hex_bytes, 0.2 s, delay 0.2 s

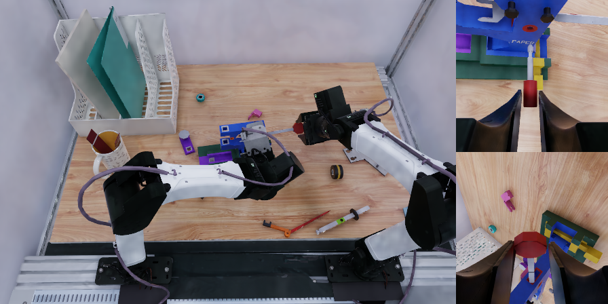R 210 774 567, -4 78 62, 17 62 -77, 34. L 89 792 466, 1 50 87, 96 -25 13, 14. Camera 920, -1 85 53, 100 1 0

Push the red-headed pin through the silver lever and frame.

8047F37FB6B97DB808FFF800800800800800800FFF
